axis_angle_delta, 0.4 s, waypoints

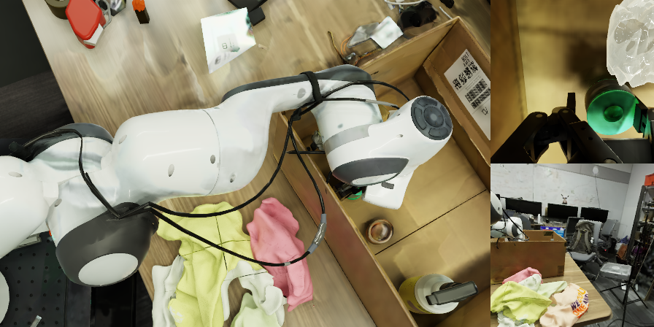R 711 218 40, -15 -9 -99, 86 49 -17, 50. Camera 494 0 1089, 0 25 -97, 100 -1 0

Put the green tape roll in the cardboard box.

position: -0.3 -0.1 0.1; rotation: 0.11 0.80 -0.60 0.5; gripper: 1.0
